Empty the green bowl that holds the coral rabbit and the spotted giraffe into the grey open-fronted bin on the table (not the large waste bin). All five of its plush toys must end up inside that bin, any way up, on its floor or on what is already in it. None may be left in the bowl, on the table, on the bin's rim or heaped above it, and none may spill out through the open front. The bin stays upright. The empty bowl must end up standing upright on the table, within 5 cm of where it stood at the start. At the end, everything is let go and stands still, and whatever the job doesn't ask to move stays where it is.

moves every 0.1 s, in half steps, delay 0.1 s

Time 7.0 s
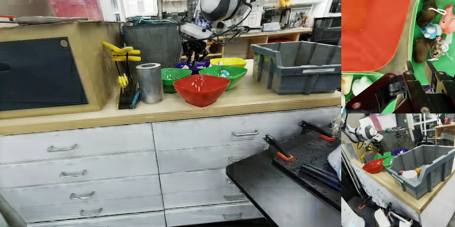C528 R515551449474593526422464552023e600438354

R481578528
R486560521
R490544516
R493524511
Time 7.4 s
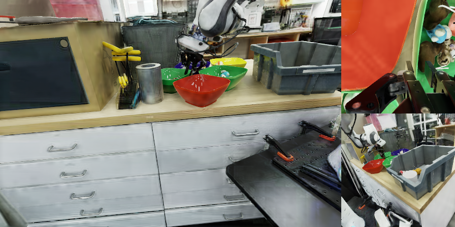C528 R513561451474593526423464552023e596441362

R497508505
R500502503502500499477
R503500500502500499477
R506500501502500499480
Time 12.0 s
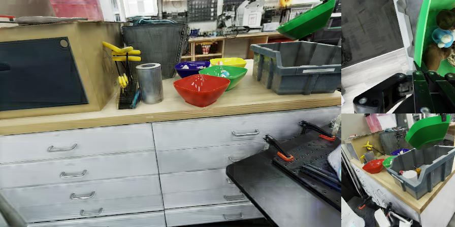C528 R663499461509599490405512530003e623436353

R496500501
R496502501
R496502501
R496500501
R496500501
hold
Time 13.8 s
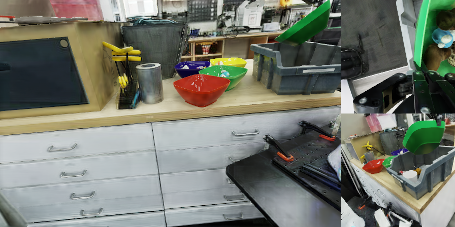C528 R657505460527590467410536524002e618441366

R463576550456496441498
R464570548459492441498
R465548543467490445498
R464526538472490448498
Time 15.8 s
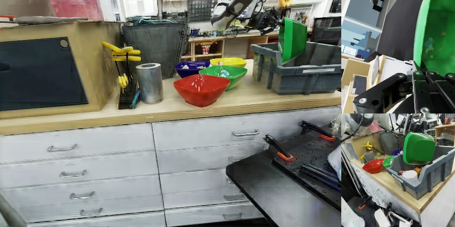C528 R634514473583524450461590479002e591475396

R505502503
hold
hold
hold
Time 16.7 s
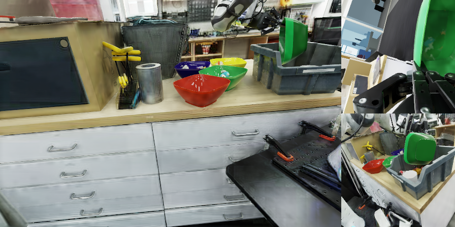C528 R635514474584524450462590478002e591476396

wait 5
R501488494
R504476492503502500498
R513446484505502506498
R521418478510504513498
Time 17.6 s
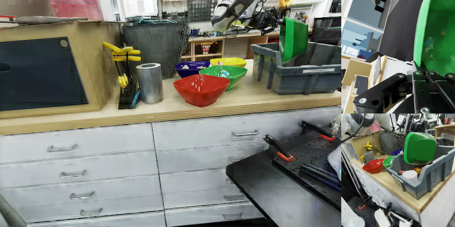C528 R635513474583523450462590479002e592474395

R532382467519506524498
R542356457526508533498
R542352444541512552498
R539360433552514566498
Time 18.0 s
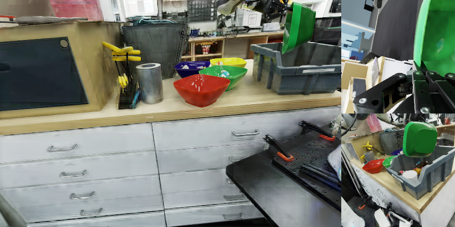C528 R640494470578538450452587491002e597464389

R514398430559516575498
R491434436566514580498
R438492444567516579498
R395534448567518579498
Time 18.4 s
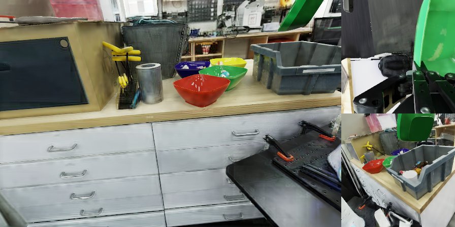C528 R642477462551577463423561519002e607447374

R348572452559518575498
R316596451554518572498
R300608453547520563498
R297612456540520557498
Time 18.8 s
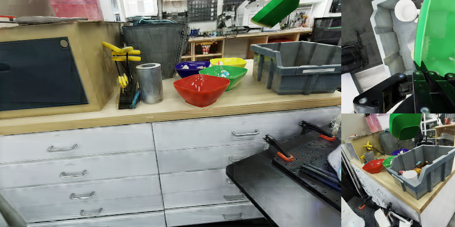C528 R619484459518597486409522536002e614436354

R298610460534520550498
R302606465530520545498
R304598471528520539498
R306592477527522537498
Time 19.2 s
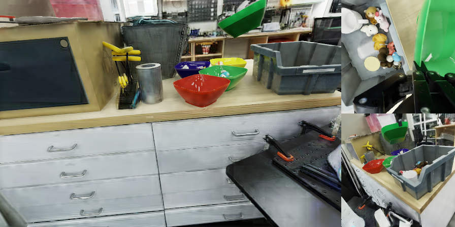C528 R589497457497600501409497541002e616432340

R310586482524522534498
R314584486520522532498
R316582489518522529498
R318584495515522526498
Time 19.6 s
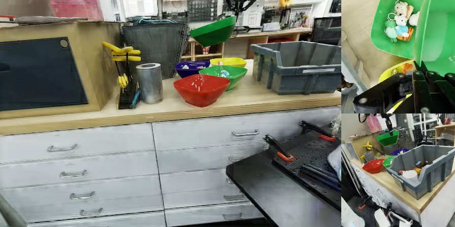C528 R559508456485598513412481544002e614432337

R320594501513522523498
R323602507512520521498
R334624509509520518498
R348640510508520517498
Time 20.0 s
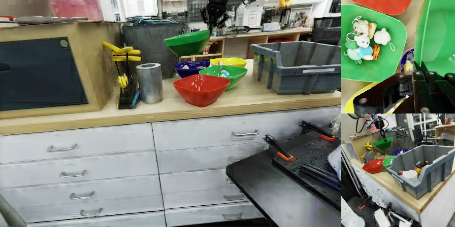C528 R531521455478595521416470546002e607433343

R383656506506518513498
R412666501503516510498
R449650497503514508498
R475632494502514506498
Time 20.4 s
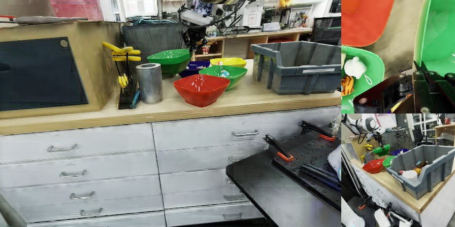C528 R514544455475594524419467548002e598437354

R491602492502512506498
R501578492502512506498
R505556491502512506498
R508546491502512506498
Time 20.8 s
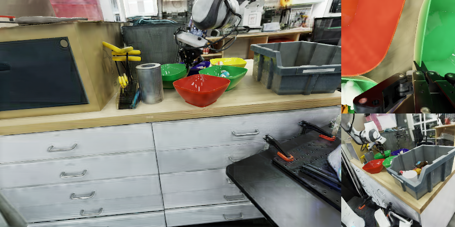C528 R512558453475594524419466548002e593441360

R511534491501512504498
R512526493501512504498
R512518493501510504498
R512516493501510504498
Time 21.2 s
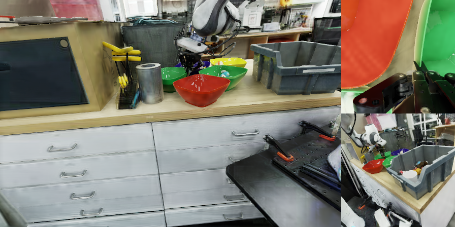C528 R511561453474594524420465548002e592442361

R512514493501510504498
R512514493500510503498
R512514493500510503498
R512514493500510503498
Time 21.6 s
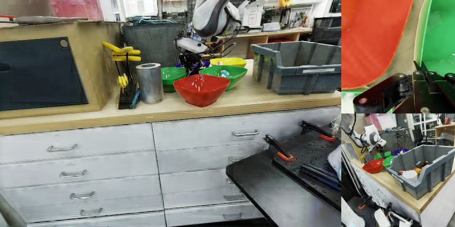C528 R511561453474593525420465549002e592442361

R512512496501508502498
R510510497501506502498
R509504498
R507500499
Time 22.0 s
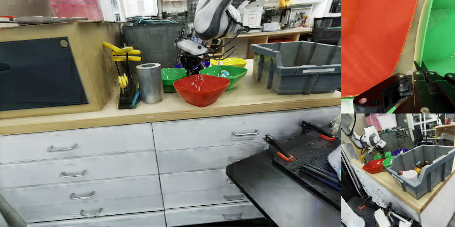C528 R512562452474593526422464551002e592442361

R506500501
R506500501
R506500501
R506500501
R506500501
R504500499
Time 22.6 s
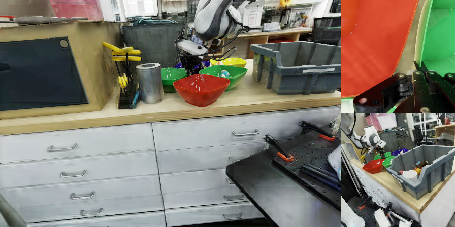C528 R512563452474593526422464551002e592442361

hold
hold
hold
hold
R502498499499500498521
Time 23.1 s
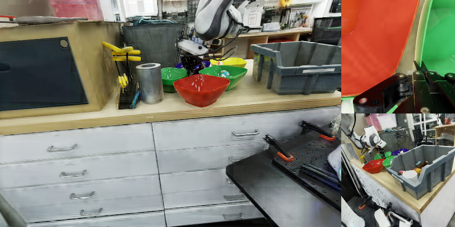C528 R513563452474593526422464552002e592442361

R502498499499500498521
R503486495500500500519
R502472493500500500510
R509436485
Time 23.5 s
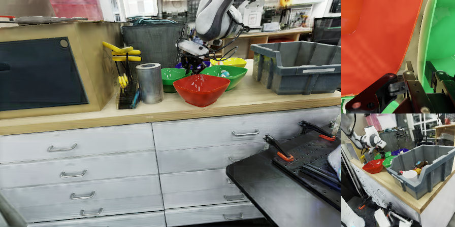C528 R514563452474593526423464552024e593441359

R517406476
R530368464
R541342452
R544342450498500501540
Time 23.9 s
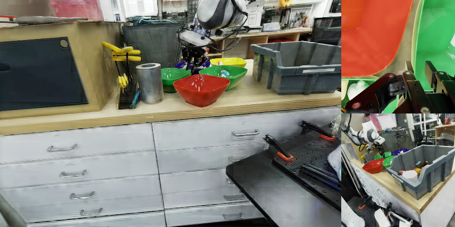C528 R516549450475593527422464552024e599437352

R544354450498500501540
R535392457498498501540
R525426467498498501540
R512462480498498501540
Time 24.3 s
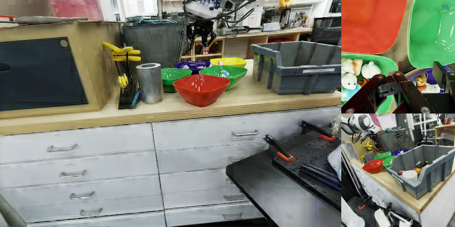C528 R522529444475593527423464552055e608432340

R503486490497496500532
R498496497497496500523
R494498499497496500514
R494496502
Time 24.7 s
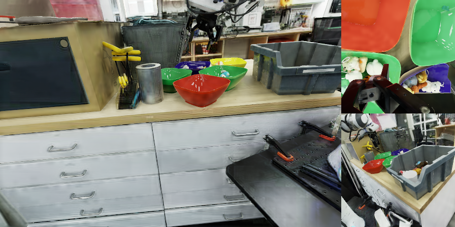C528 R524528442475593527423464553088e610432336

R492496503
R492494503
R492494503
R494494505
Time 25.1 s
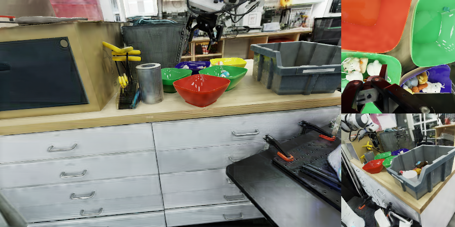C528 R524528442475593526422464552088e610432336

R494496505
R495498504
R494502502
R496504501
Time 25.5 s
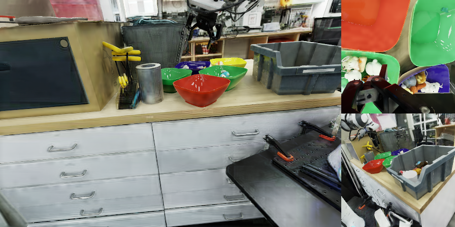C528 R523527442474593526422464551088e610432337

R497504502
R498504501
hold
hold
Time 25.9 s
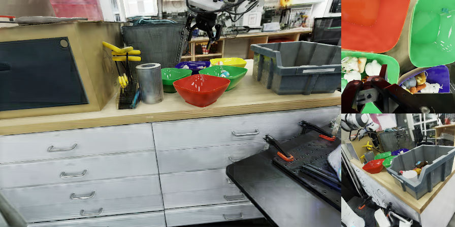C528 R523528442475593525422465551088e609432337

hold
hold
hold
hold
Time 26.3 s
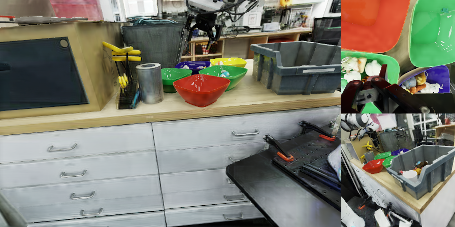C528 R523528442475593525422465551088e609432337

hold
hold
hold
hold
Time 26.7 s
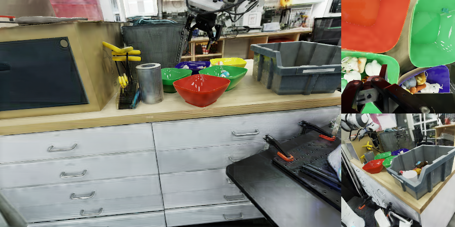C528 R523528442475593525422465551088e609432337

hold
hold
hold
hold
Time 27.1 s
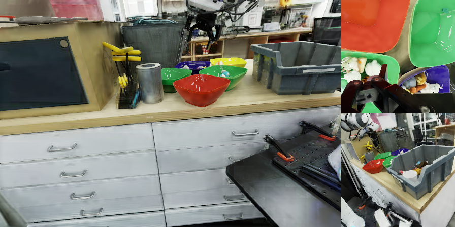C528 R523528442475593525422465551088e609432337

done
